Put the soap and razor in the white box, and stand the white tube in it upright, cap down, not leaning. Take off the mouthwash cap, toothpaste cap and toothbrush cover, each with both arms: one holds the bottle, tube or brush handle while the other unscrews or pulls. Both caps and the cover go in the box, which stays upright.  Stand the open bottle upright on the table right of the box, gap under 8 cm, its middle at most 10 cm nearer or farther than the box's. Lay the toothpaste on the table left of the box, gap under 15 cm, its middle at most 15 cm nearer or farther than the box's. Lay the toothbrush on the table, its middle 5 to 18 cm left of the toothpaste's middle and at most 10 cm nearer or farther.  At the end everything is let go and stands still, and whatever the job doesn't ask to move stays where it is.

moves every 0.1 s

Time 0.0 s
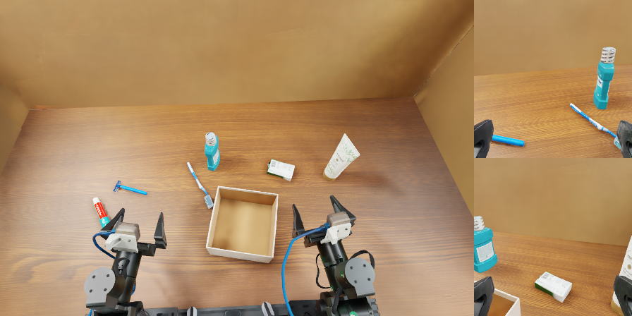C561 R549660310479499598598495521097 L441666306509506599600504491098

R499500504497500498483 L501502504496501499460
R498499508494500495483 L502504508491501497460
R497495517490499489491 L508505518484503493465
R496486524490499484500 L512495525483504490483
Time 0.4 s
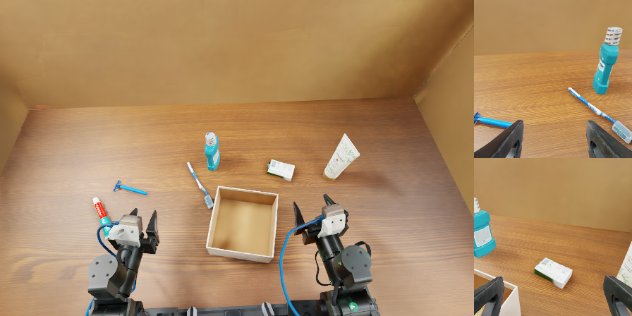C561 R548664314479514597597492522080 L441672309510522597600499490046

R495485533487497479500 L518492535479505487492
R494487539485496476500 L521494541476505485500
R495490542483494473500 L524495545474503483500
R495493543482492472500 L526498546473501483500
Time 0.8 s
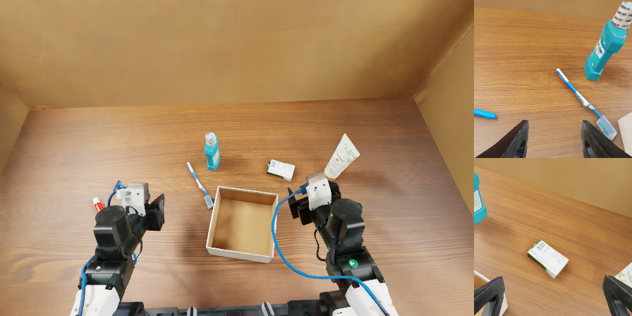C561 R546666326480544588592477533080 L446676322517552584598482491042

R495498543481489472500 L527501546471499483500
R495499543481487473500 L527504547470497484500
R495507542480484474500 L527502549471494485500
R495513541479482475500 L527504549471492487500
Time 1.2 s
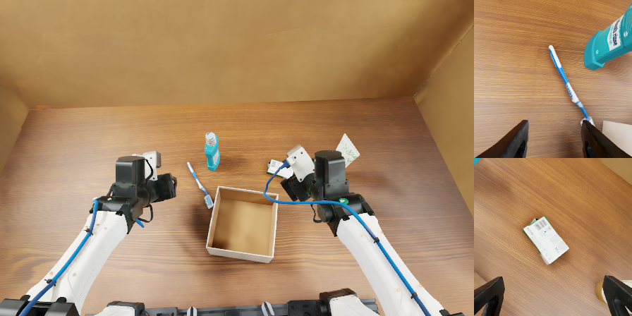C561 R544671337484570569580468551080 L451682333522577560595470504042

R494518541478479477500 L527508548469489489500
R494519541478478478500 L527510548469488490500
R493521541477476481500 L525511542470487492500
R493523540477474483500 L523512535471486494500
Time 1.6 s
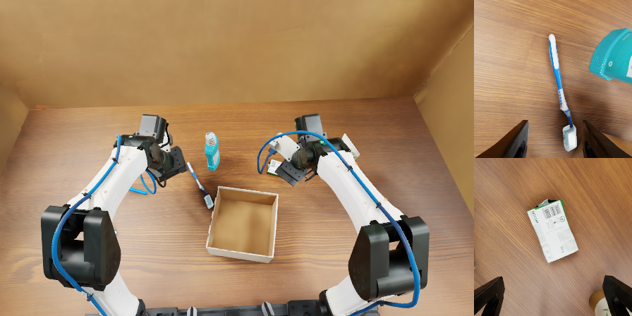C561 R542683349492594533557478579080 L458689347523595521590471532042

R495523534477475486500 L519507520477488496500
R496522528478476489500 L515504509482491497500
R497514515482480492500 L511499503490494498500
R498508505486484495500 L509497507498497497500
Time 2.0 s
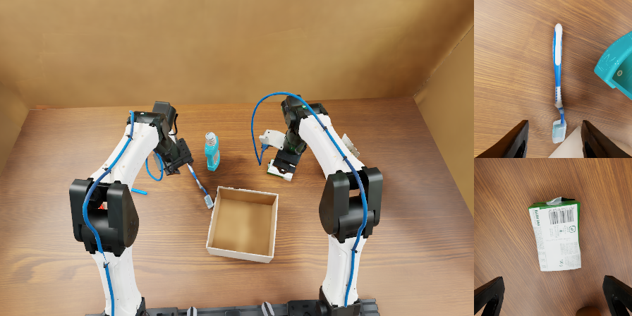C561 R541691355498600502538499592080 L460691349522597504587479545042

R499501501493489497500 L508498506500498497500
R498498505499493499500 L507499504
R499497505501496499500 L507499504
R499498503501497499500 L507499504
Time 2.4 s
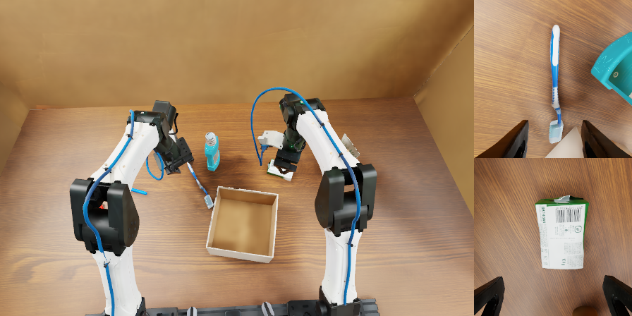C561 R541691355499600498533502594080 L461691350523597504586478546042

R499500502500497499500 L506499503
R499500502 L504500502
R499500502 L502500500
hold
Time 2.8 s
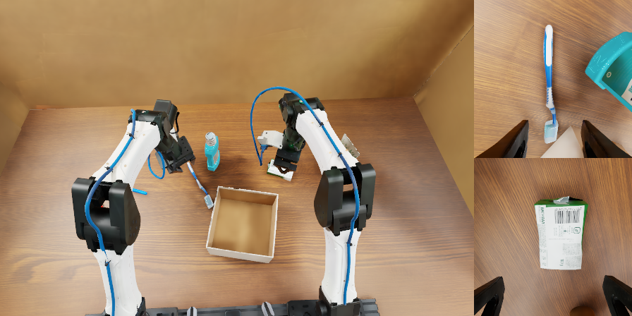C561 R541691355500600498531502595080 L462690350525597504586476546042

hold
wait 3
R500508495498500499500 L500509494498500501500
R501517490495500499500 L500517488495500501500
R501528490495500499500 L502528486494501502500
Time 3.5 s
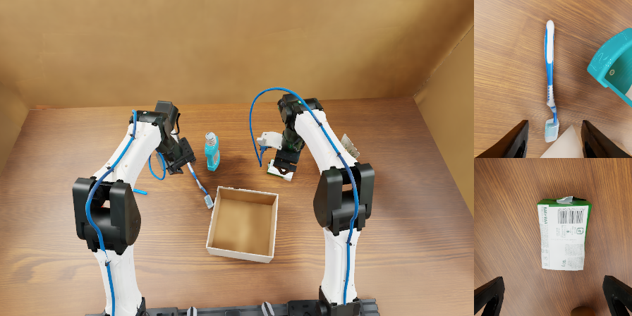C561 R541693354501600497530503595080 L462692349524597502586477546042

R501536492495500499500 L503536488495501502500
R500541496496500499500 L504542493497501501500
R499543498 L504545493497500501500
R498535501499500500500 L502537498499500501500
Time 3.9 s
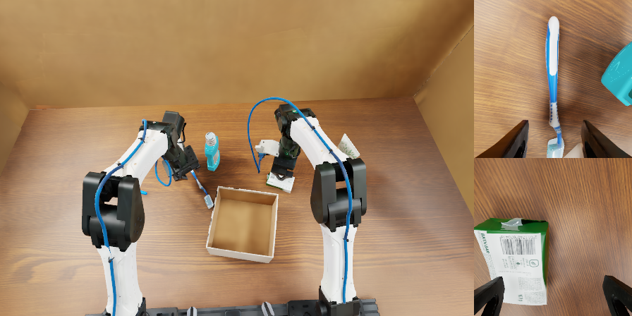C561 R540704355501600495530505595080 L465703349524597501586478545042

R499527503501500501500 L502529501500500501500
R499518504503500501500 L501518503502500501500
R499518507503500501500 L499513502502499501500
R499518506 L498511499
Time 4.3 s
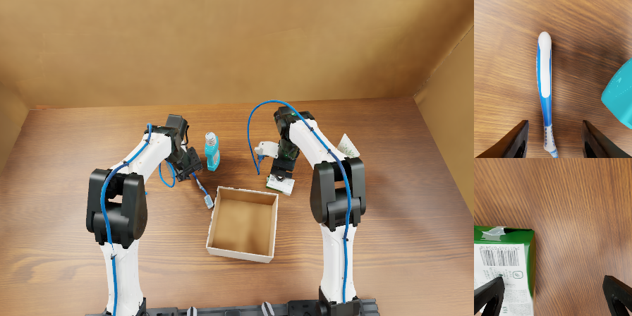C561 R540706355501600496529504596080 L466707351525597505586476544042

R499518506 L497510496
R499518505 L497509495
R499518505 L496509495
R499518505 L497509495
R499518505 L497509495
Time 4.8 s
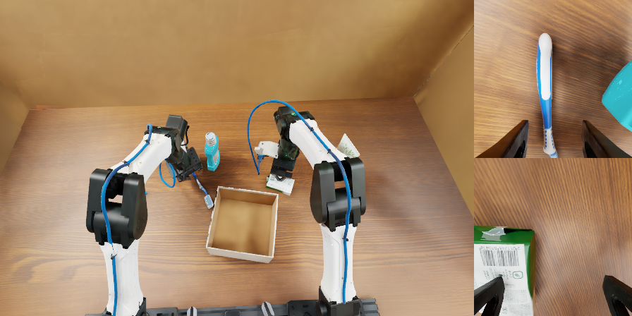C561 R540706355501600496528504596080 L466708351525597505586475545042

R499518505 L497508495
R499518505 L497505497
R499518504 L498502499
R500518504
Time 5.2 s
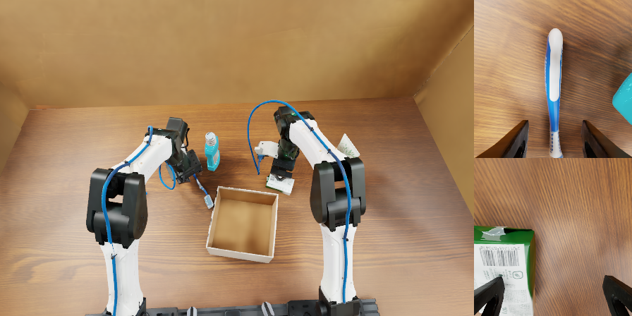C561 R540706356501600496528503596080 L465709350524597504586477545042

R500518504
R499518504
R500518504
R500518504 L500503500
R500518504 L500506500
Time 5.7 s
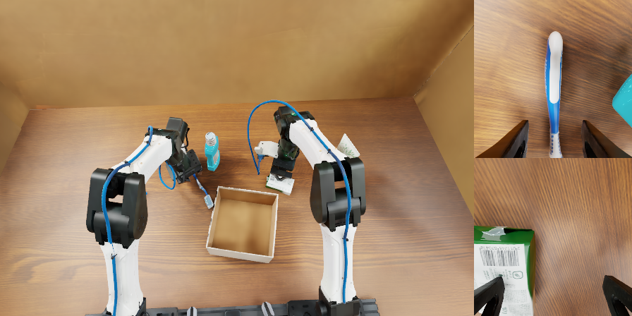C561 R540706356501600496528503596080 L465710351524597505586477545042

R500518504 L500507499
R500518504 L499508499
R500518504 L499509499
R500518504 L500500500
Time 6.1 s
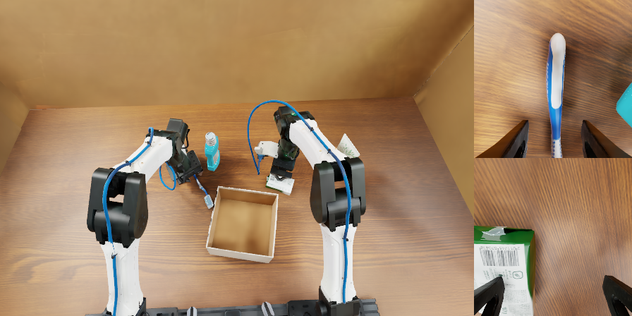C561 R540706356501600496528503596080 L465711350524597505586477545042

R500518504
R500518504 L500499500
R499518504 L500498500
R500518504 L500497500
R500518504 L499496500
R500518504 L499495500
R500518504 L499494500
R500518504 L499493501
R500518504 L499493502
R498504512505502501500 L499493502
R497490519509502502500 L499493502
R497480517509502501500 L499493502
R498472509506502501500 L500493502
R499473488501502500500 L500493504
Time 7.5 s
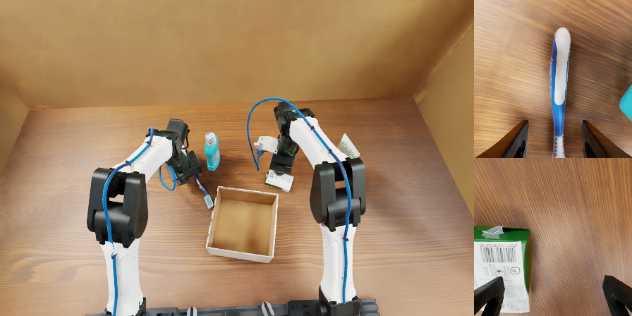C561 R539703359500600501528499596080 L465711350524597503586478546042

R499475473498502500500 L500494505
R498481465 L500495504
R497485464501502500500 L500496502
R498496474 L500498501
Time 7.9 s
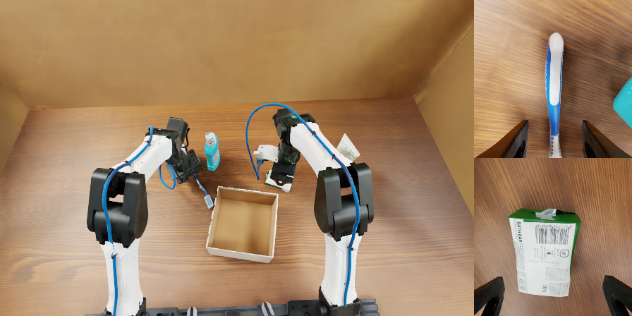C561 R539701348501600496527504596080 L465710351524597504586477546042

R499505485503502501500 L500498501
R500516492502502501500 L500498501
R501523494500502500500 L500498501
R500517497501502501500
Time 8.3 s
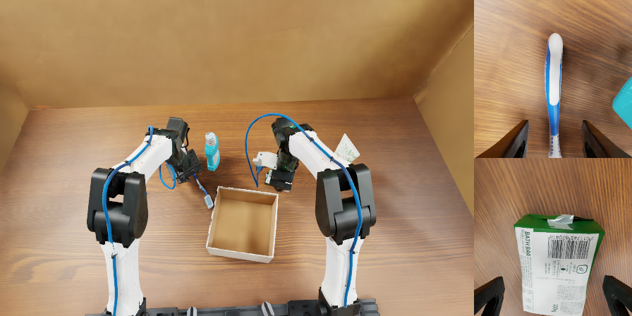C561 R538707346501600498527502596080 L465710351524597504586477546042

R500515498
R501511496
R501509495
R501506495
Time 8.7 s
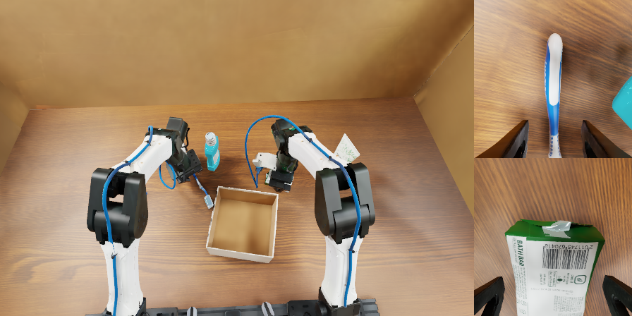C561 R538709347501600498527501596080 L465710351524597504586477546042

R501506495
R501506495
R501506495
R501504496
R500501498
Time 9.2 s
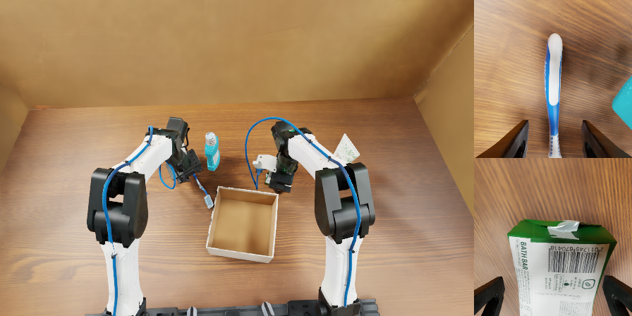C561 R539710346501600498527502596080 L465710351524597504586477546042

R501500500
hold
hold
L500500500501500500478
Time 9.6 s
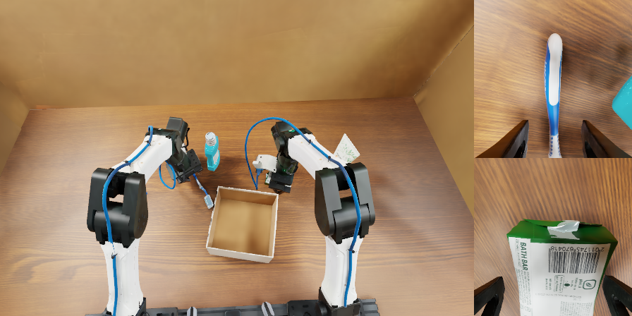C561 R539710346501600497528502596080 L465710351524597504586477546042

L500501499501500500478
L500503498500500500489
L501505498
L501506499
L501507499
L501507499
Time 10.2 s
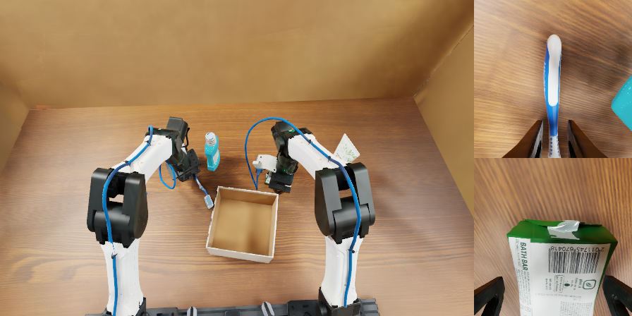C561 R539710346501600497528502596080 L465710351524597505586477545020

L501507498
L501507498
L501507498
L500507496
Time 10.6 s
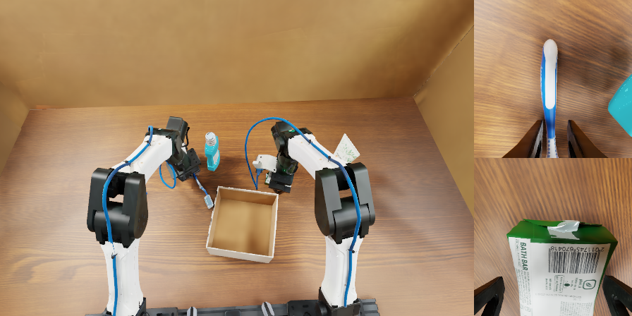C561 R539710346501600497528502596080 L465710352524597506586476545020

L500507495
L500506495
L500504497
L501503498
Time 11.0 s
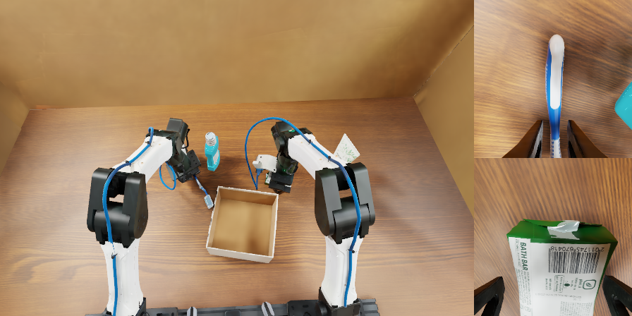C561 R539710346501600497528502596080 L465711351524597505586477545020

L501502499
L501502499
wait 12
R499500500501500500484 L500503500
R499500500501500500484 L500504500
R500500499500500500469 L500503500500500500480
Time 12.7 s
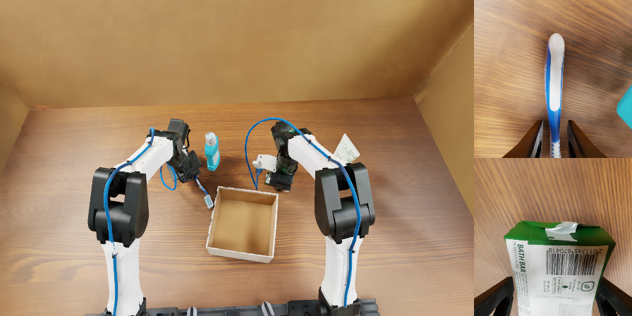C561 R539711346501600498528502596059 L466712351524597505586477545014

R501499499500501500476 L500502500500500500480
R500499499500501500487 L500501500500500500493
R500499499500500500488 L500501500500500500494
R500499499500500500489 L500501500500500500494
R500499499500500500489
R498484508505500501490 L501494509503500500494
R497469518509500501490 L502487519506500499494
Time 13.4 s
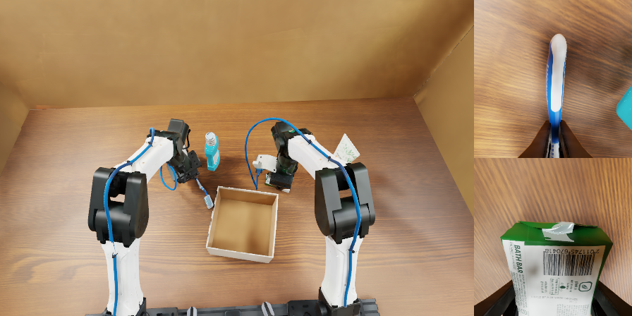C561 R539710346501600498528501596052 L466712351524597505586477545007

R495452517510501502490 L500477524506499499494
R494437517511502502490 L497468526506499499494
R491423508509503503490 L490463517499494495494
R487417501508504504490 L484464509494490490494
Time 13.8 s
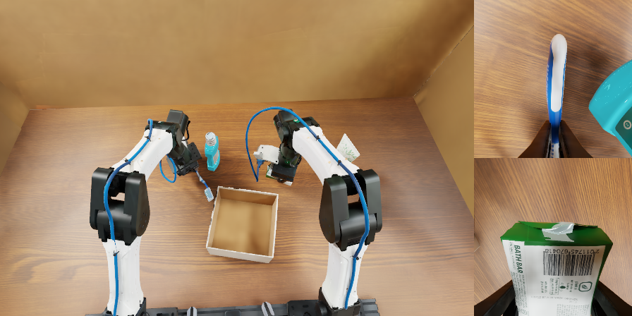C561 R538694346500600501531499595052 L466705355525597505585476547007

R482418490506505505490 L478472499485483481494
R478421482504505506490 L475478491478478474494
R473441465499503505490 L481482484474476470494
R470460453495502504490 L489482481472475468494
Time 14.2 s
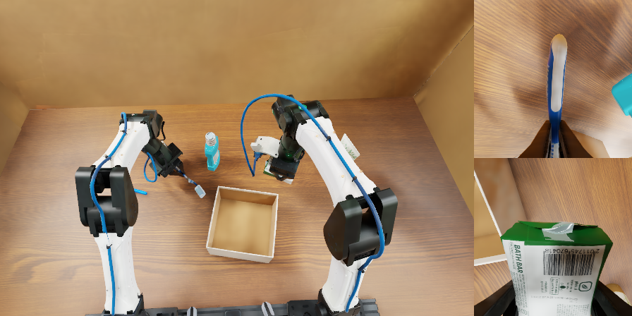C561 R533674336497600498534503594052 L456701347545588486567477571007

R463481443494498503490 L499479485477479472494
R459495437493495503490 L504478491483483476494
R457503434493492502490 L506479501493489483494
R458504436493490502490 L505482507499493489494
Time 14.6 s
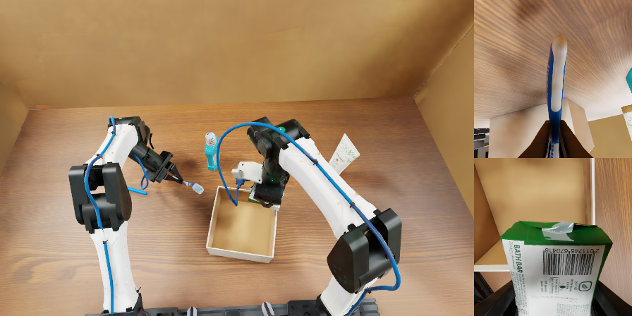C561 R520673314498599488525512596052 L457699341564574477551482584007

R466510444494491501490 L502485509501495493494
R474516453495493501490 L499487508501496495494
R486527467497497501490 L498488507501496496494
R495535477498499501490 L498489507502496497494
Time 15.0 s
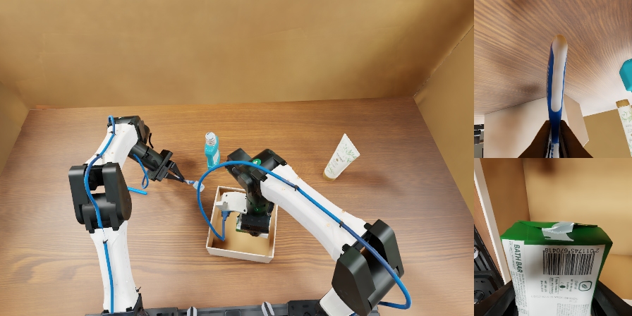C561 R513680300500598482516518597052 L458698342566572478550481585007

R501542485498500500490 L497491506502497497494
R502546488497500499490 L498493504
R501543492 L499494503
R499541494 L500496501
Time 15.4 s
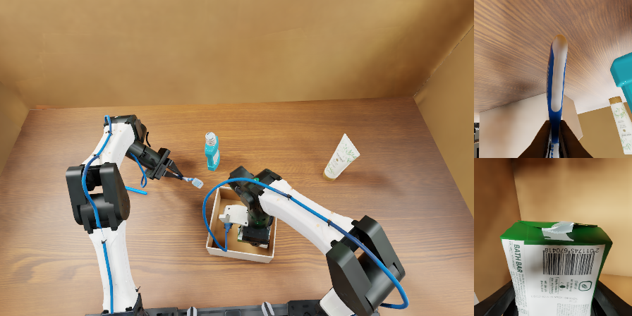C561 R515696296500598482517518597052 L457696343569570480546479586007

R498538497498500500490 L500497500
R497534498499499500490
R496525499
R496518500499499500490
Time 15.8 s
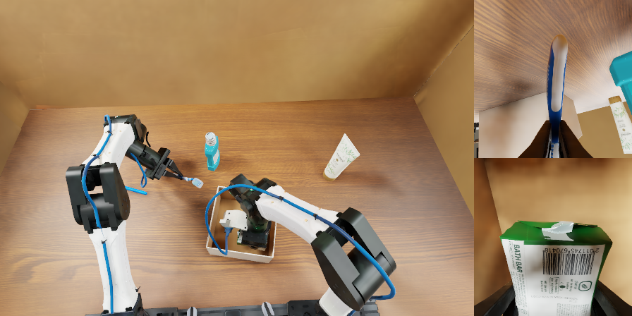C561 R514705296499598483517517597052 L457696343569570480546479586007

R496512500
R497507499
R498506498
R498505498
R498505498
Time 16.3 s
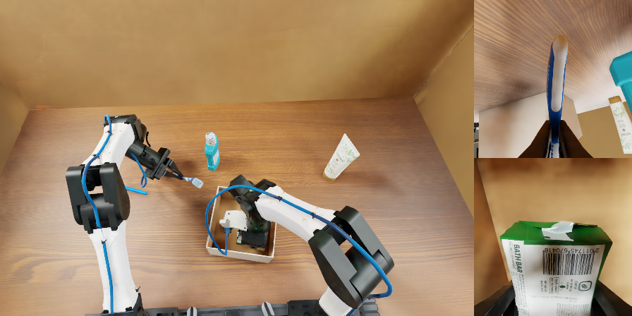C561 R514707297499599483517517597052 L457696343569570480546479586007

R497505498
R497504499
R498502499
hold
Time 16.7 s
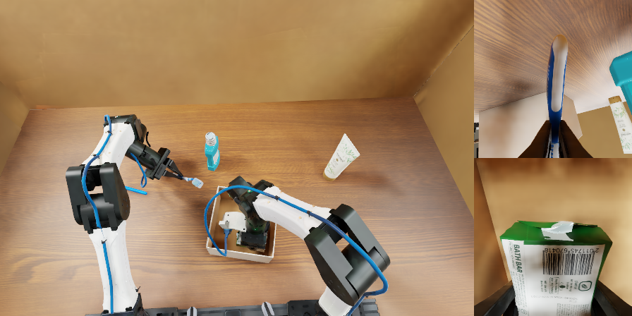C561 R514708296500598481516518597052 L457696343569570480546479586007

hold
hold
hold
hold
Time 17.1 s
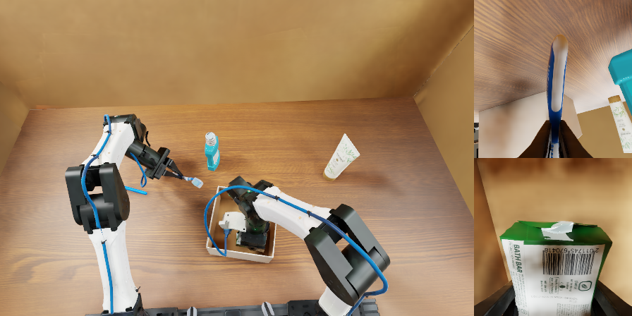C561 R514708296499598481516518597052 L457696343569570481546478586007

hold
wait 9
R499500501501500500515
R499500501501500500515
R500499501500500500510
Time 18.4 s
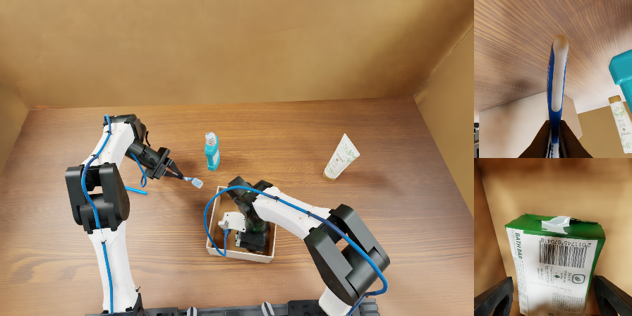C561 R513708296499598482516518597065 L457696343569570481547478586007

hold
hold
hold
R496490507503501502500
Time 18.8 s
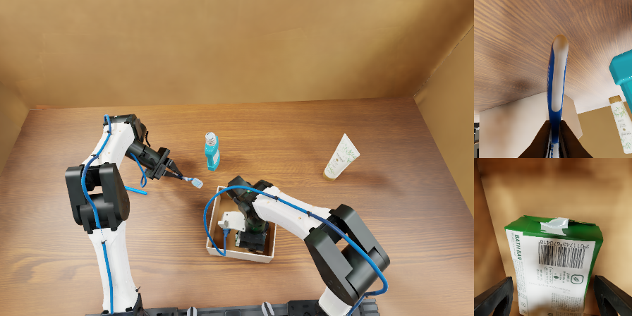C561 R513708296499598482516518597065 L457696343569570481547478586007

R490480514507501505500
R489470515507501506500
R492463512506501505500
R494452510505500504500
